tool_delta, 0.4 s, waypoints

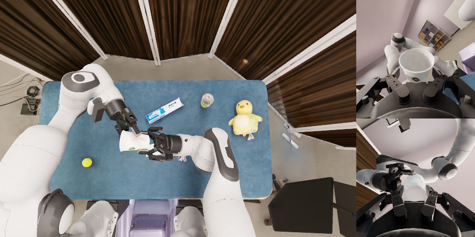R -129 647 -7, -87 -49 6, 13 -36 -92, 58. L -151 630 4, 55 -8 -83, -46 80 -38, 85. Camera 1048, 1 99 13, 100 -1 0

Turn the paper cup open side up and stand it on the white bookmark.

R500499500500500500499 L500501504500499500500
